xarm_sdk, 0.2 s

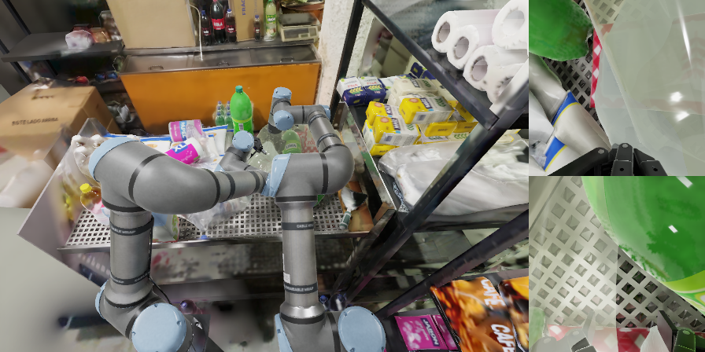R 812 -31 52, -5 15 -99, -72 -69 -7, 70. L 692 116 68, 44 16 -88, -59 -69 -42, 0. Camera -120 -25 940, 65 2 -76, 1 -100 -2
right.set_servo_cartesian([811.9, -31.0, 52.3, -176.0, 8.3, -45.9])
right.set_gripper_position(678)
left.set_servo_cartesian([691.8, 115.7, 68.3, -154.6, -11.8, -46.5])
left.set_gripper_position(0)

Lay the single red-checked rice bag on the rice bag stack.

right.set_servo_cartesian([811.9, -30.8, 52.2, -176.0, 8.3, -45.9])
right.set_gripper_position(682)
left.set_servo_cartesian([690.9, 115.6, 63.2, -154.3, -11.5, -46.1])
left.set_gripper_position(2)
